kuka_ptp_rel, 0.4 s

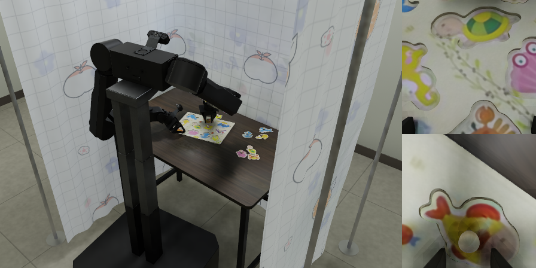R joints -49 7 81 -52 -56 -8 64, 597 -15 18, 8 5 -100, 66 -75 1, 31. L joints -8 -9 -17 92 3 -17 -35, 459 80 19, 60 -39 -69, -56 -83 -1, 81. Torso joints 27. Base. Camera -1027 -971 1217, 70 43 -56, 53 -85 0

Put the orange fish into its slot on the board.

R: PTP_REL {A1 -1.70, A2 4.05, A3 -0.10, A4 -9.26, A5 -1.69, A6 -3.20, A7 10.66}
R: GRIP(31.6)
L: PTP_REL {A1 0.99, A2 0.26, A3 -0.03, A4 1.25, A5 0.57, A6 -0.20, A7 -2.53}
